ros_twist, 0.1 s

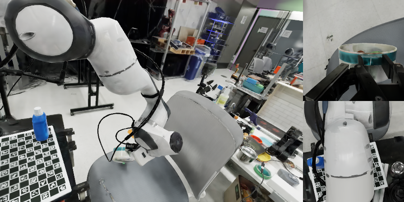R 606 47 53, -10 64 -76, 91 -25 -33, 36. Camera 312 -400 657, 54 69 -49, 84 -50 22

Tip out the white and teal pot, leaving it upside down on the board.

twist: {linear: {x: 0.000, y: 0.000, z: 0.000}, angular: {x: 0.00, y: 0.00, z: 0.00}}
gripper: {position: 0.000}
